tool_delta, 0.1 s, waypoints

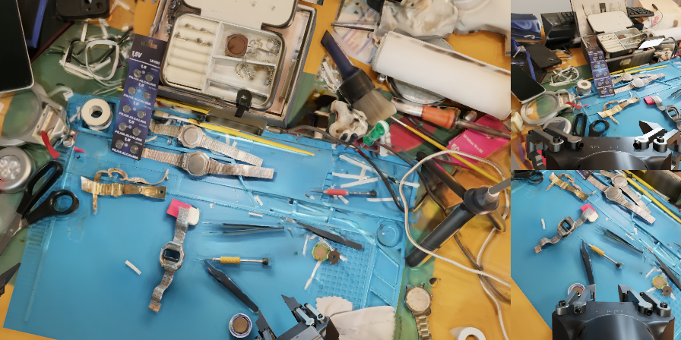R 23 707 -21, -25 88 40, 84 -1 54, 32. L -322 646 63, 49 57 66, 81 0 -59, 103. Camera 770, 0 98 22, 100 0 0

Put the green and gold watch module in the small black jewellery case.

R504552498503490494501
